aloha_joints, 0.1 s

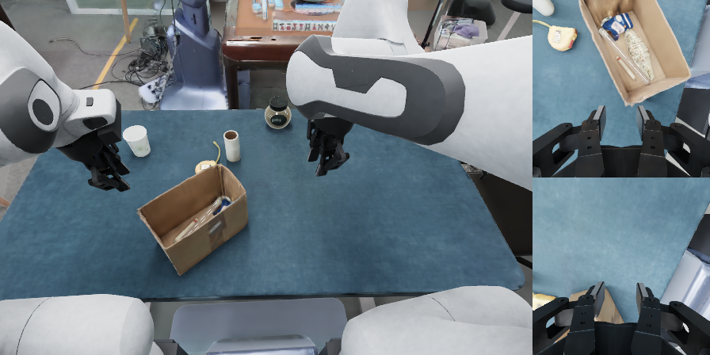R joints 11 -32 2 -150 9 117 37, 350 -139 288, -3 11 -99, -95 -30 0, 35. L joints 3 -46 7 -162 -7 121 42, 320 269 275, 11 -19 -98, -96 -26 -5, 35. Camera -85 -18 779, 62 -2 -78, -1 -100 2
[0.057, -0.799, 0.126, -2.832, -0.131, 2.111, 0.740, 0.41, 0.199, -0.559, 0.041, -2.614, 0.152, 2.045, 0.643, 0.41]

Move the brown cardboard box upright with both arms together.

[0.070, -0.812, 0.171, -2.875, -0.176, 2.152, 0.739, 0.41, 0.252, -0.485, 0.055, -2.581, 0.191, 2.071, 0.593, 0.41]
